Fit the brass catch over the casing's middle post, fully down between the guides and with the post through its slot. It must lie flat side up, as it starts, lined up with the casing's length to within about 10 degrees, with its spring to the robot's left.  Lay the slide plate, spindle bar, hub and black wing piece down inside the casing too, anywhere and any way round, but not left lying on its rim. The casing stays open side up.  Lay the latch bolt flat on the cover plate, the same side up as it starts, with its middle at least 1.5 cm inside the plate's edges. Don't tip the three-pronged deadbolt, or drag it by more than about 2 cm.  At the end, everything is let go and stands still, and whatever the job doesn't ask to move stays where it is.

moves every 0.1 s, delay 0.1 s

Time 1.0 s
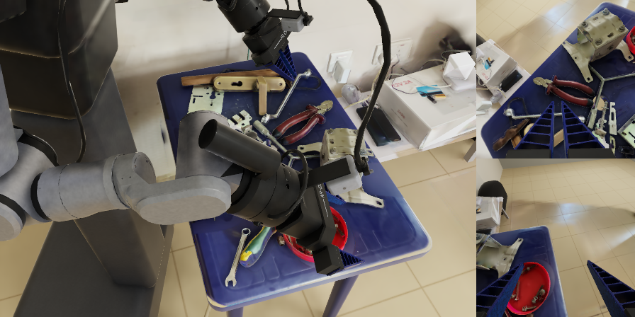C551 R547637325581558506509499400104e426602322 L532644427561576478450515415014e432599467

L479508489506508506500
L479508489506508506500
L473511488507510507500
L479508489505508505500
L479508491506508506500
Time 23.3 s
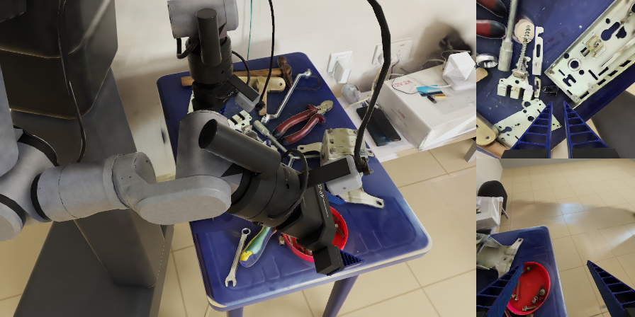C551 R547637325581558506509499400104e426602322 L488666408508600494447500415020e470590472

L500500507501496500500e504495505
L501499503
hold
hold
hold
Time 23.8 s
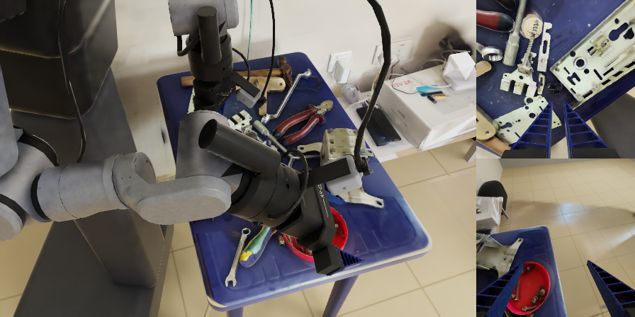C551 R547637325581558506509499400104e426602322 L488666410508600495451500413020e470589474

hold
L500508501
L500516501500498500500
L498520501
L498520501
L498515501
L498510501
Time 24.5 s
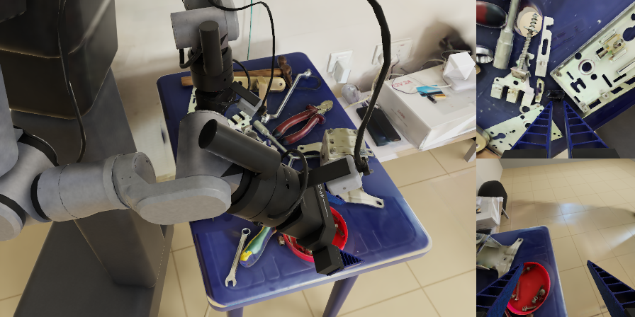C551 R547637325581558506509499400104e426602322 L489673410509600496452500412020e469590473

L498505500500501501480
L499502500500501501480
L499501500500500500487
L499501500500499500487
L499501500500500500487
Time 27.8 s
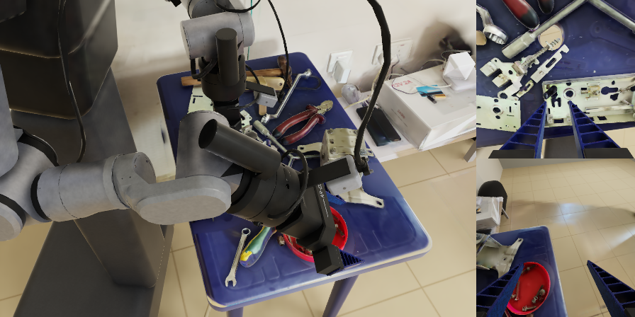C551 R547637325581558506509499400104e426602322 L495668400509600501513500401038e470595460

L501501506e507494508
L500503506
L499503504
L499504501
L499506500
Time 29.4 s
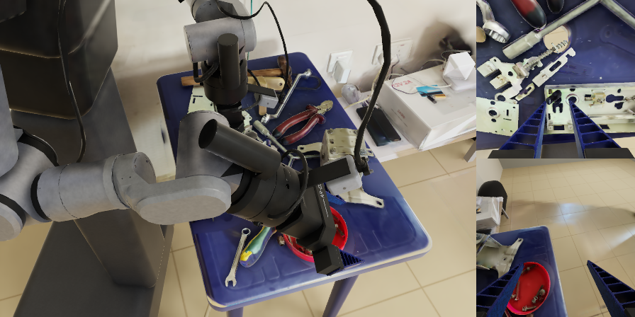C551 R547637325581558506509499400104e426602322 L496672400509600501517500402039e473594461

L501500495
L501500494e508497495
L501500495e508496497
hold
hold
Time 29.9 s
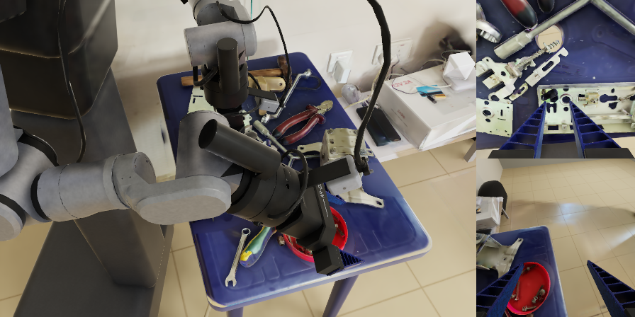C551 R547637325581558506509499400104e426602322 L496672398509600501517500402039e475593459

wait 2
L502495502500493500494
L504490504500485500494
L506491507500482500500
L507494508500482500500
L507495510500482500500
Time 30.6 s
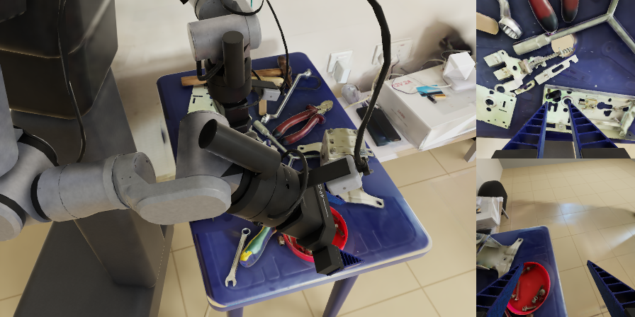C551 R547637325581558506509499400104e426602322 L498669400508600504538500407034e474593459

L508496511499482500500
L508497511500484500500e502496508
L507497510500487500500e505495507
L507497507500490499500
L504498504500494500500
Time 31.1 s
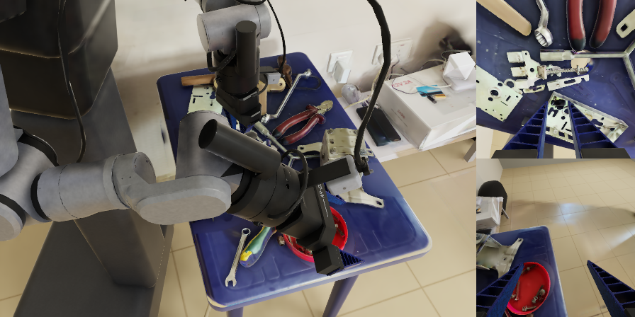C551 R547637325581558506509499400104e426602322 L501667405507600506563500422034e473593462

L503499504500495500500
L503498505500493500500
L504498506500491500500e506494506
L504498506500491500500e508493507
L504498504500495499500
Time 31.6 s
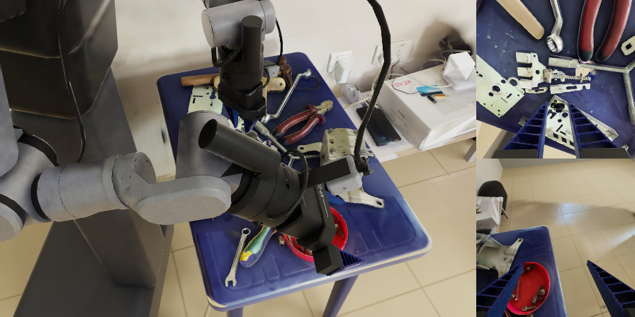C551 R547637325581558506509499400104e426602322 L503666408506600506573500431034e474592464

hold
hold
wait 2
L500507501
L500514501500498500500
L498518501
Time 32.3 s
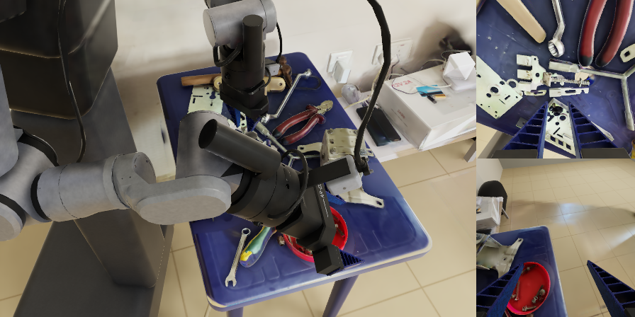C551 R547637325581558506509499400104e426602322 L504668408507600506575499434034e474591464

L498519500
L498515501
L498510501
L499505500500501501466
L499502500500501501466
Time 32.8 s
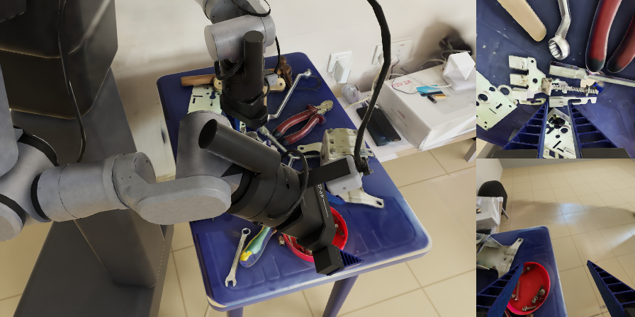C551 R547637325581558506509499400104e426602322 L504674409506600506576499435028e473593463

L499501499500500500478
L499501499500500500478
L499501499500500500478
L499486500
L499471500
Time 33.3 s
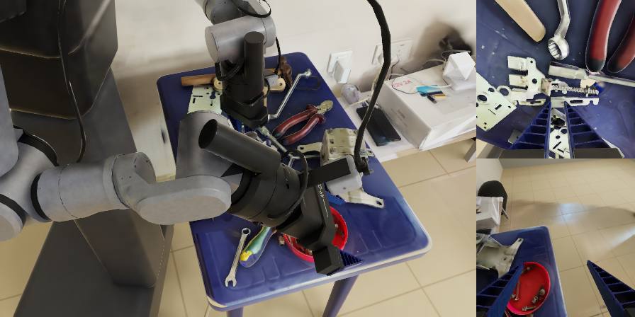C551 R547637325581558506509499400104e426602322 L503674409506600507576500435023e473592463

L502478499
L503493498e506495502
Le505497501
hold
hold
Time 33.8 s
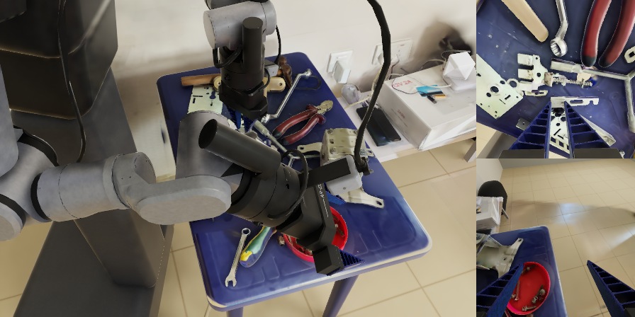C551 R547637325581558506509499400104e426602322 L503668408506600506576500435023e475591465

hold
L495500496500507500490
L490499492500514500490
L487499489500517500490
L488499489500517500490
L488499489500517500490
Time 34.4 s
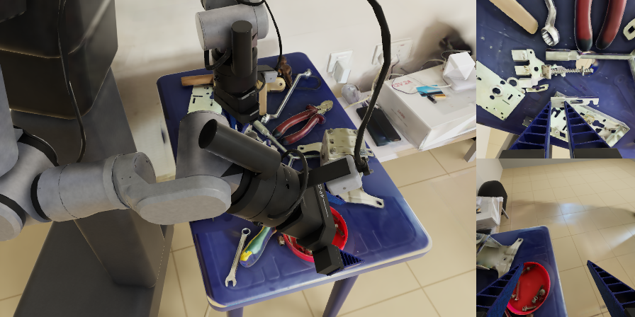C551 R547637325581558506509499400104e426602322 L499668406507600506561500421023e476590464

L487499489500516499490
L487499489500516499490e509495497
L487499488499517500490e511494496
L488498490500517500490
L487499490500517500490
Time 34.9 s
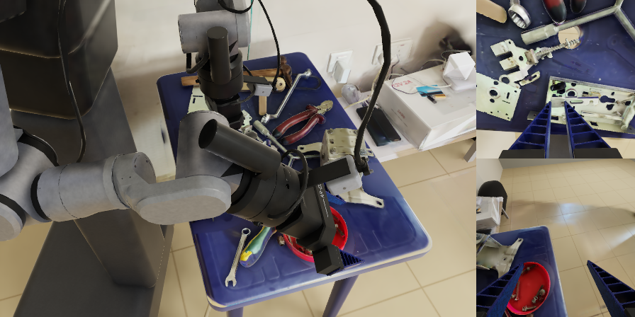C551 R547637325581558506509499400104e426602322 L493667400509600503535500406023e479589462

L489503490500510500490
L492507493
L494507496
L496507499
L499507500
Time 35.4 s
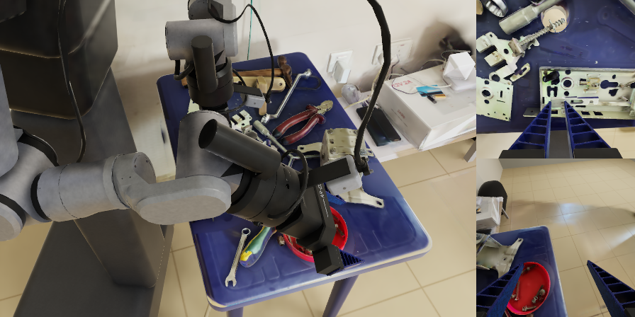C551 R547637325581558506509499400104e426602322 L489669397509600502523500403023e480590460

L499507500e503498500
L499506500e503498499
L500506500
L500507501
L499505500
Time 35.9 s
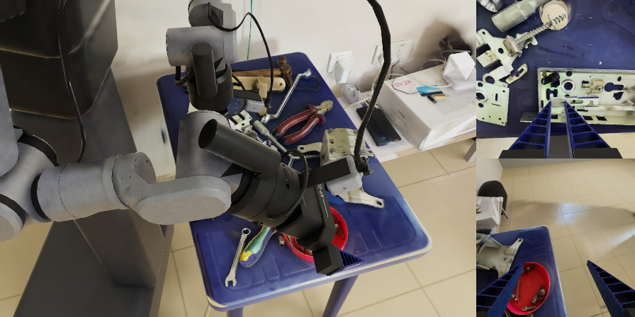C551 R547637325581558506509499400104e426602322 L489673397509600502523500403023e480590459

L499502500500500500514
L499501500500500500506
hold
hold
hold
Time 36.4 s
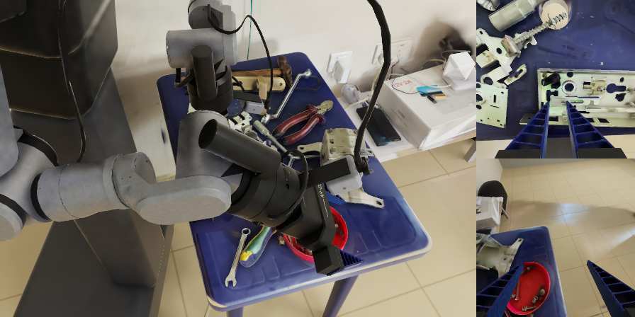C551 R547637325581558506509499400104e426602322 L489674397509600502523500403029e480590459

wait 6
L500489500
L500478500
L507482501500507502488
L512493505501515504488
L517498508501516504494
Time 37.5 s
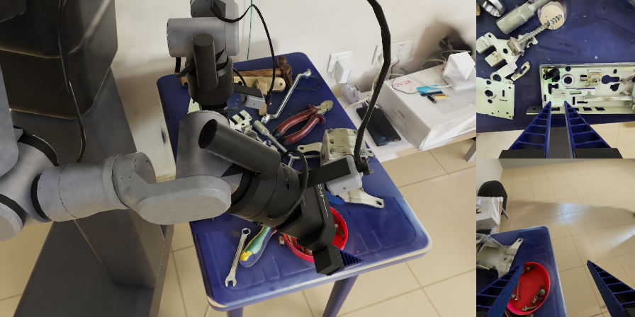C551 R547637325581558506509499400104e426602322 L488668398506600502515501401020e482588460

L516498508501516504500
L516497508502515503500
L515497508502515503500
L515498508502516504500
L515499509502516504500
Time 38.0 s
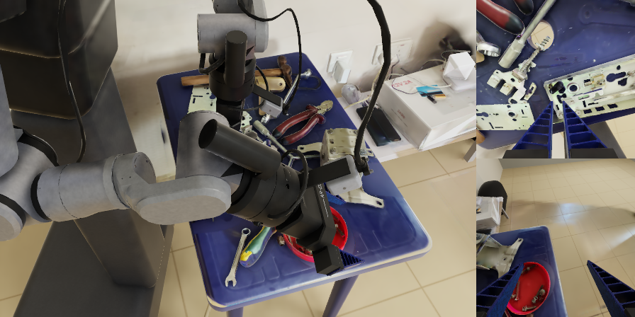C551 R547637325581558506509499400104e426602322 L495667401499600504484504401017e489582460

L514499508502516504500
L514498509502516504500
L514498508502516504500
L514498508502516504500
L513498507501516504500
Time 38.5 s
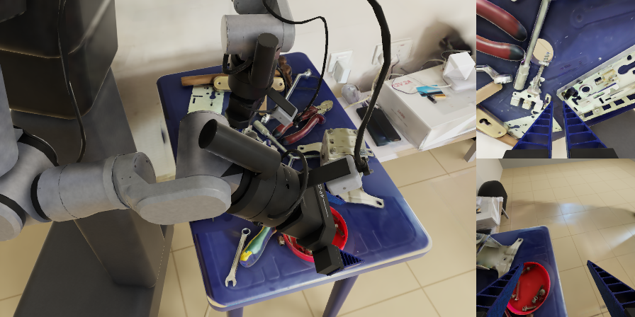C551 R547637325581558506509499400104e426602322 L501667406492599509454504412017e494577457

L514498507501516504500
L508499505501509502500
L508499504501507502500
L507499505502510503500
L509498505502509502500
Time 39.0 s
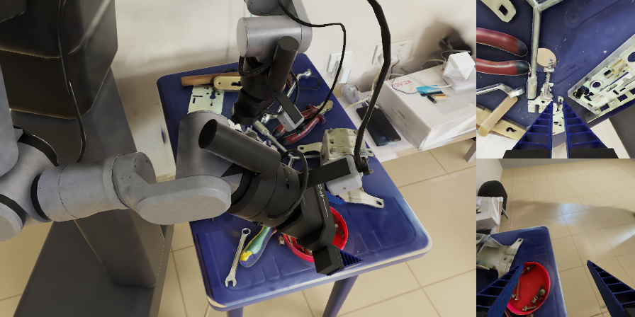C551 R547637325581558506509499400104e426602322 L506667409489599513434502425017e497574455

L505498503501506502500
L505498503500505501500
L505499503500507502500e500501497
L506499504501508502500e501501495
L507499503501507502500
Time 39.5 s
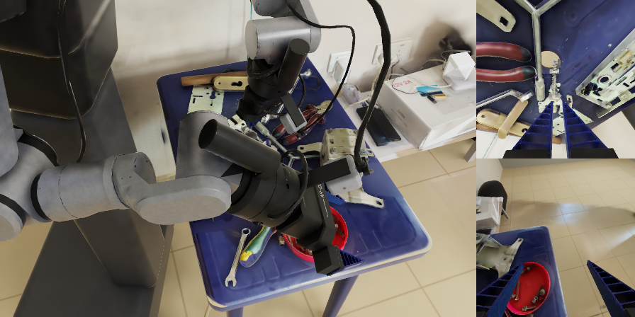C551 R547637325581558506509499400104e426602322 L509666411487598516425501434017e498573453

L505498502501505501500
L502498501
hold
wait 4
L500506500
L499512501
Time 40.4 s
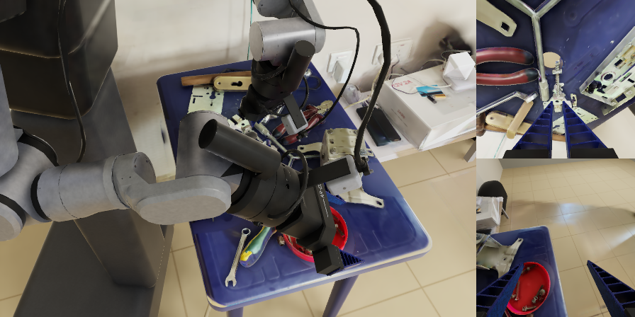C551 R547637325581558506509499400104e426602322 L510666411487598518421500439017e498573451

L499517502
L499519502
L500515501
L500510502
L500505501500499500483
